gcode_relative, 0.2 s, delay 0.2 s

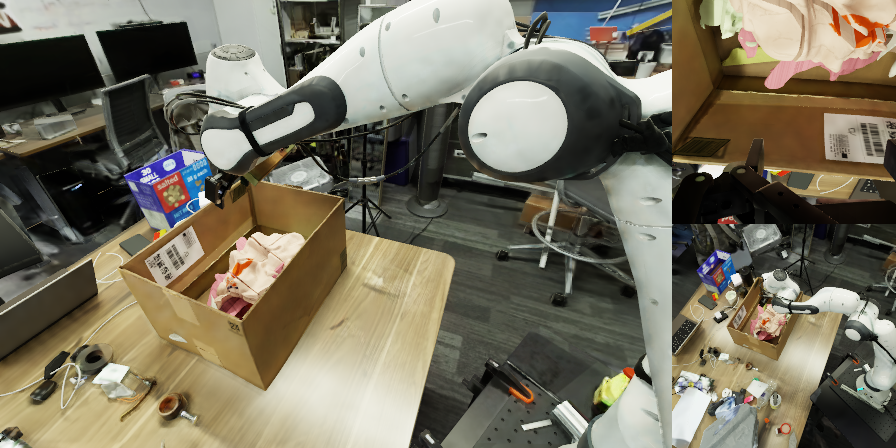R 795 167 363, 39 5 -92, -39 91 -11, 88. Camera 116 389 760, 64 -49 -60, -64 -77 -5

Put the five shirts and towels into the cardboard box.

G4 P0
